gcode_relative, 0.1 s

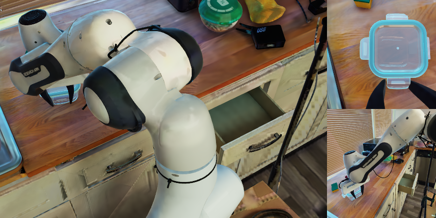R 554 139 242, 0 0 -100, -27 -96 0, 49. Camera -287 216 1212, 55 -28 -79, -45 -89 0

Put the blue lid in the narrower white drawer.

G91 G1 X-1.2 Y0.7 Z3.3 A0.0 B0.0 C0.0 S42.8
